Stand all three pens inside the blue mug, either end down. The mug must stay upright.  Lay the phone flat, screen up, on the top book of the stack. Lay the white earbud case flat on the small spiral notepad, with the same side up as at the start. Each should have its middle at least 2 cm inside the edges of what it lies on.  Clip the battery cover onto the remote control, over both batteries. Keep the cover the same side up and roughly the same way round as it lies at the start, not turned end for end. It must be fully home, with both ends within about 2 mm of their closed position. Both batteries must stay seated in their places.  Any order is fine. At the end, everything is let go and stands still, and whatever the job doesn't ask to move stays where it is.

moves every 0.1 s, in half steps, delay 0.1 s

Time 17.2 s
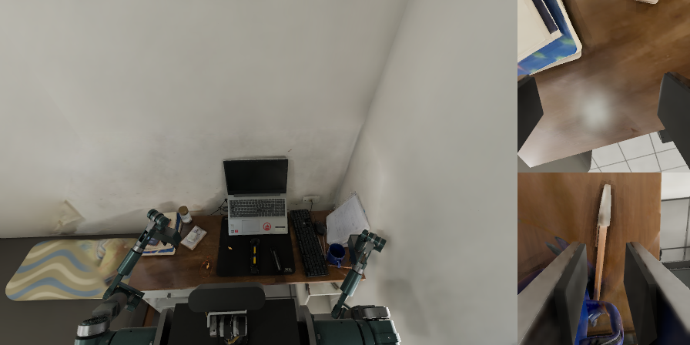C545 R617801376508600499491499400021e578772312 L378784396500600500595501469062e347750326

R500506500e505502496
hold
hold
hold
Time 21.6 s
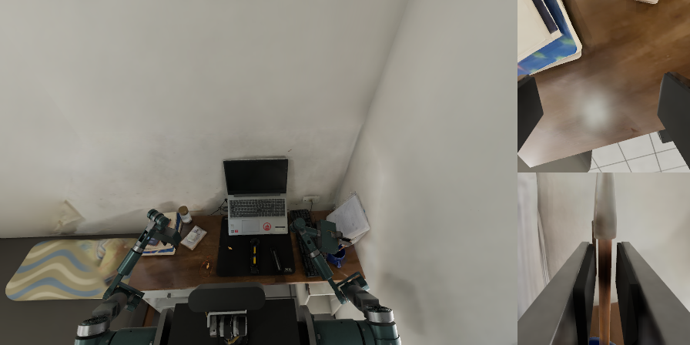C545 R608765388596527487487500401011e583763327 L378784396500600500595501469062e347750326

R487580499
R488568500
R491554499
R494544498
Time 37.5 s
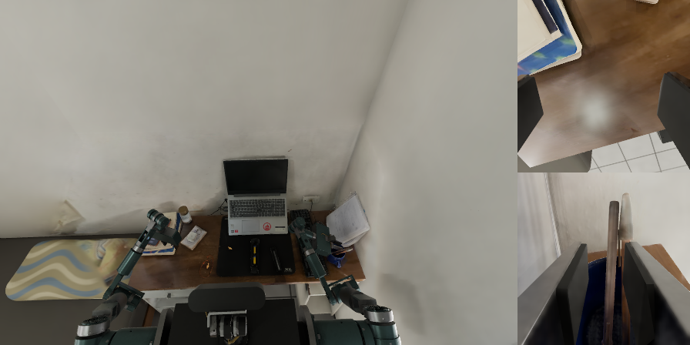C545 R603787394590542488487499401018e574763327 L378784396500600500595501469062e347750326

R459472516489484510500
R463484524481468519500
R475498529474456526500
R483510534468444532500
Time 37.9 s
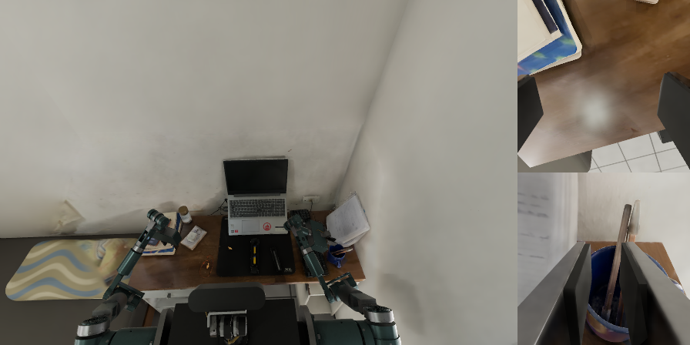C545 R595783399586550498504488401016e573762328 L378784396500600500595501469062e347750326

R487516535467442534500
R490520531467442534500
R491522530467442534500
R492524528467442534500
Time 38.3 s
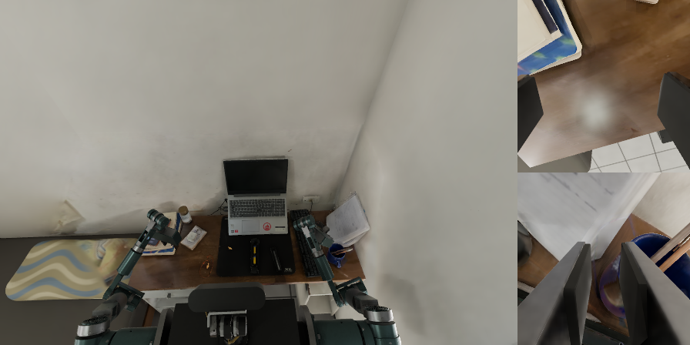C545 R591787406566573517553471420016e582764325 L378784396500600500595501469062e347750326

R491526530467442534500
R493528529467444534500
R490534527466442535500
R491540525468442536500
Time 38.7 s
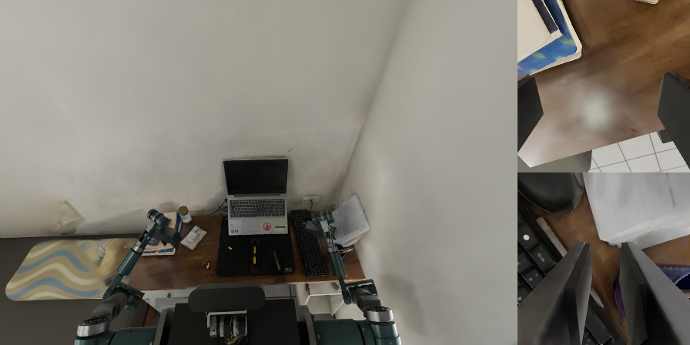C545 R587794413534592518589475461016e591762327 L378784396500600500595501469062e347750326

R492542523470446533500
R493542522471448531500
R497542517478462524500
R501544510486478515500
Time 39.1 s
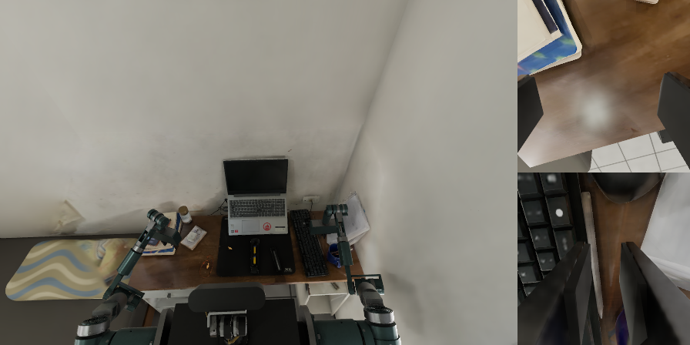C545 R585803417505600504600495505016e596757334 L378784396500600500595501469062e347750326

R498544503493490507500
R500542500
R499524497
R499506497
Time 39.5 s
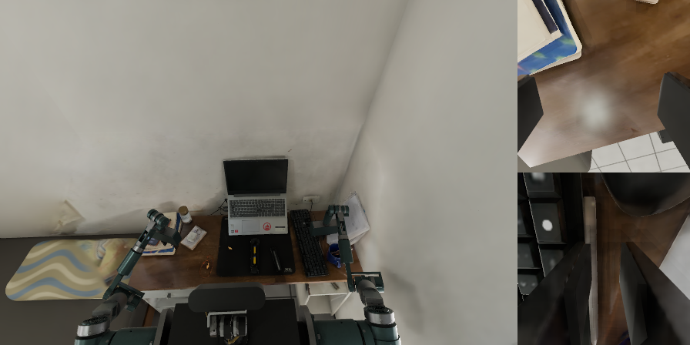C545 R585812419499600500599501512016e596755335 L378784396500600500595501469062e347750326

hold
hold
R502506501
R503512502
R503512499
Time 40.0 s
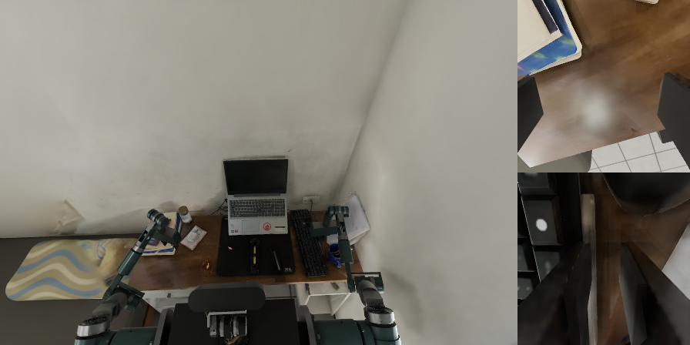C545 R585813419499600500599500512016e596756335 L378784396500600500595501469062e347750326

R501510498
R500506500
hold
R507502500
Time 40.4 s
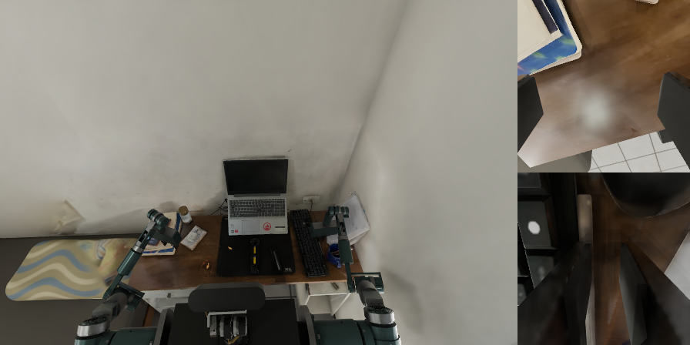C545 R585814419499600500599501512016e596756335 L378784396500600500595501469062e347750326

R513502501
R515502502
R518502502
R512492500
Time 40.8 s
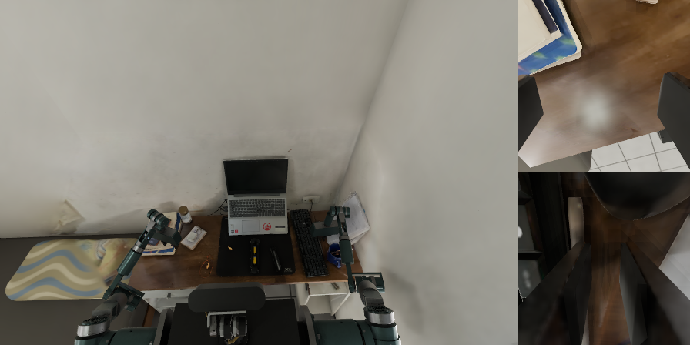C545 R587814419499600500599501512016e596755335 L378784396500600500595501469062e347750326

R506484499
R496478500
R488476500
R484488499
